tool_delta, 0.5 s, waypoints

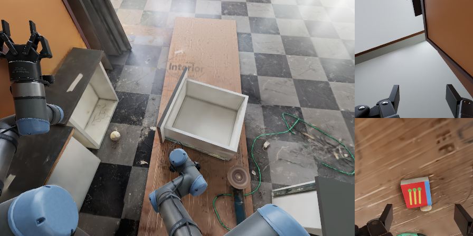R 97 1016 187, 30 94 -13, 52 -5 85, 78. L -459 311 492, -9 -55 83, -96 -16 -21, 61. Camera 1091, 0 87 50, 100 0 0

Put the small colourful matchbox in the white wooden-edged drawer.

R502492510499495482499 L500500500500500500499
